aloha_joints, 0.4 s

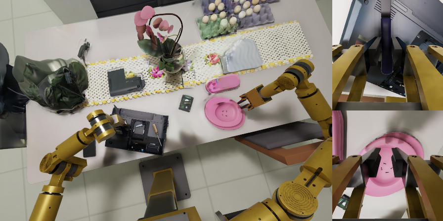R joints -38 12 51 -94 82 105 102, 413 -565 105, 0 0 -100, -97 -26 0, 19. L joints 16 93 -24 -58 -62 103 -78, 453 138 53, 0 0 -100, 14 -99 0, 18. Camera 300 -98 1052, 18 -4 -98, -22 -98 0
[0.283, 1.628, -0.426, -1.013, -1.084, 1.793, -1.361, 0.20, -0.661, 0.204, 0.897, -1.640, 1.438, 1.838, 1.776, 0.21]

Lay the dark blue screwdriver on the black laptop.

[0.289, 1.631, -0.419, -1.012, -1.077, 1.786, -1.368, 0.00, -0.662, 0.211, 0.896, -1.646, 1.434, 1.838, 1.788, 0.23]
